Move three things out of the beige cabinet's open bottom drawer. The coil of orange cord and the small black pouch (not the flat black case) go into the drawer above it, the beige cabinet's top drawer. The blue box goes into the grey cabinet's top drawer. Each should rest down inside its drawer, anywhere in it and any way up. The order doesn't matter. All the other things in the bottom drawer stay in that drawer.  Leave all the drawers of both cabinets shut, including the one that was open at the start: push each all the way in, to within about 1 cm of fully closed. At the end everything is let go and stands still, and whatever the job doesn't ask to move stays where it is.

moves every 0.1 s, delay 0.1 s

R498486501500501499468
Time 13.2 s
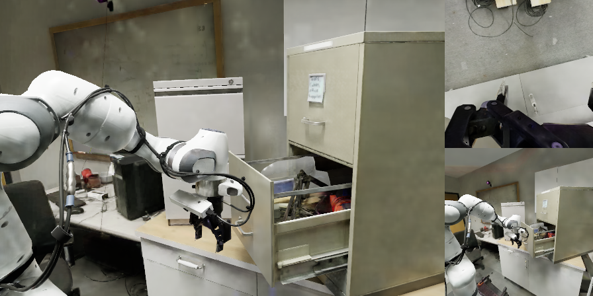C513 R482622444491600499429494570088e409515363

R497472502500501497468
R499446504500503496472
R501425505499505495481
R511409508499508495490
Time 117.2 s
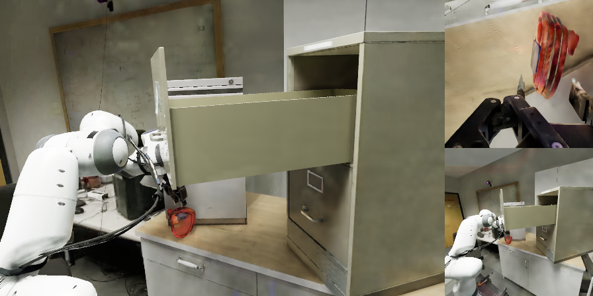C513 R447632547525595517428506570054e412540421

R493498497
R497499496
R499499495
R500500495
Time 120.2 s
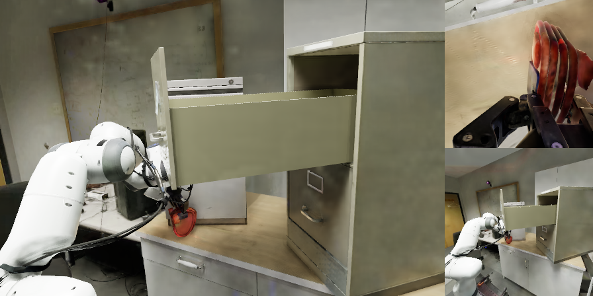C513 R448646550523596518430503571025e414547426

R502503500
R502503500
R502502500
R502503500
R502503500
R502503500
R502503500
R502503500
R502503500
R502493500
R502483500
R501465499
R499447498
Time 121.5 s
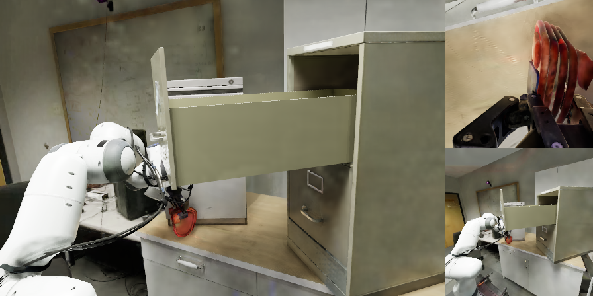C513 R448646550523596517430504571025e414547426

R495423495501497499490
R489403492503494499490
R484390487504492499490
R479386482504490498490
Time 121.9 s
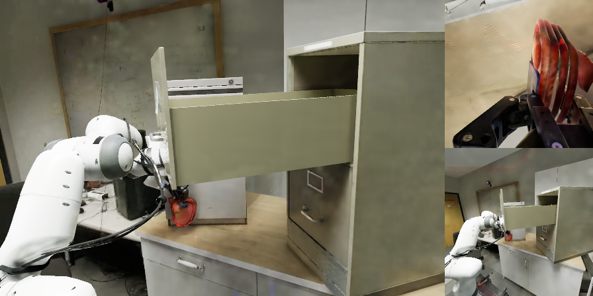C513 R449630550524596517430505571025e413543423

R478388478504490497490
R478393474503490496490
R480398470502491494490
R483400468502492492490
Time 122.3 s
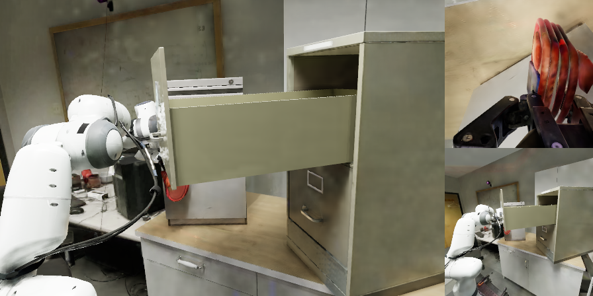C513 R444599548524594524424503565025e411533413

R485401468503492490490
R486401468503493489490
R487400467503493487490
R489400468503493486490
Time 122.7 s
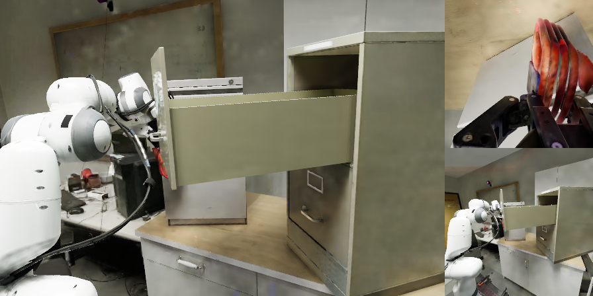C513 R439572542530591529421506561025e409526404

R491400468504493485490
R494400469504493484490
R498400469504493483490
R501400470504493482490
